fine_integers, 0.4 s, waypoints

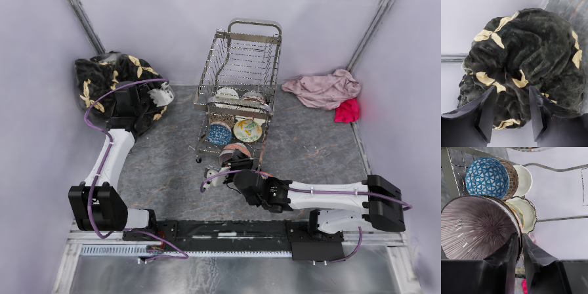R 219 -13 226, 86 45 -24, 37 -22 90, 7. L 438 331 281, 92 -5 -40, -39 -39 -84, 40. Camera -168 16 955, 49 3 -87, 1 -100 -3
21939,-1262,22595,14637,16246,16022,661,43845,33080,28123,-18388,12698,-12519,3990

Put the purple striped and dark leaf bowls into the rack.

26655,-85,24686,8702,16618,13055,0,43844,33072,28128,-18390,12703,-12524,4010
